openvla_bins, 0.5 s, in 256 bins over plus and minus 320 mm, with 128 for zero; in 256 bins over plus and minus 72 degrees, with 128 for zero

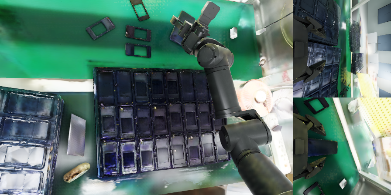R 168 -317 991, 1 -50 87, 87 43 24, 92. L -579 94 451, -22 -71 67, 94 3 34, 92. Camera 845, 33 -16 -93

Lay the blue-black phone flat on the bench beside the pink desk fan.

127 128 131 130 130 130 254 128 128 128 128 128 128 255
